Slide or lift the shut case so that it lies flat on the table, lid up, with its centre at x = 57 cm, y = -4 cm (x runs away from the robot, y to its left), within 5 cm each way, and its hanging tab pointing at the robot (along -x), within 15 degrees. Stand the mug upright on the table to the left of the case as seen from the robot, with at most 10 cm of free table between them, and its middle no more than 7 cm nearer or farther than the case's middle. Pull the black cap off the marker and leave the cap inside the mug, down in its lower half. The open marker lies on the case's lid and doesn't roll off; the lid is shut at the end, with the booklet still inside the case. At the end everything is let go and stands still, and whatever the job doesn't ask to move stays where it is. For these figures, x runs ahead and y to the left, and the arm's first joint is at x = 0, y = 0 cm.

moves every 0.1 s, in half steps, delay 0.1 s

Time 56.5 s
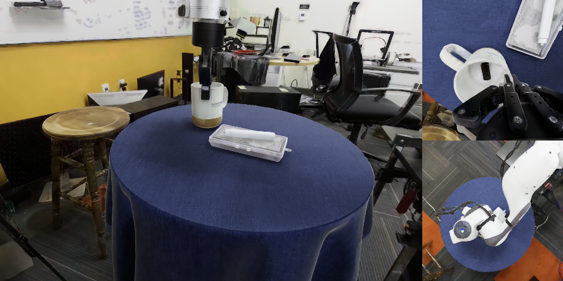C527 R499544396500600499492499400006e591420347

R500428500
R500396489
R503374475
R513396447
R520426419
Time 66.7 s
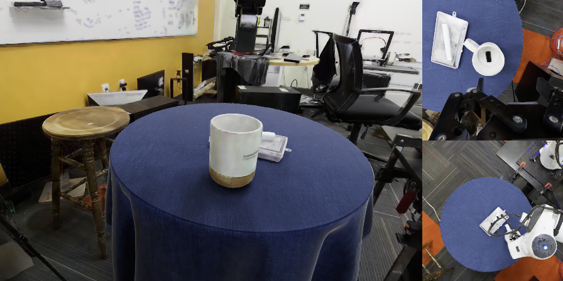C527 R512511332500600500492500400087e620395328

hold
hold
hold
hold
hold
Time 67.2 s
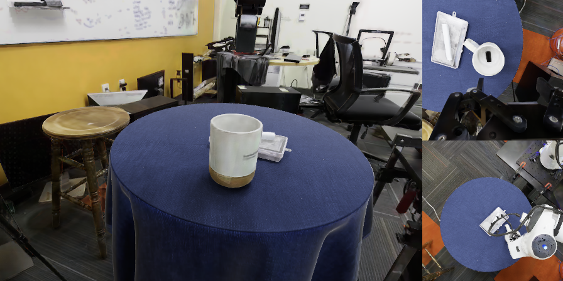C527 R512511332500600500492500400087e620395328

done
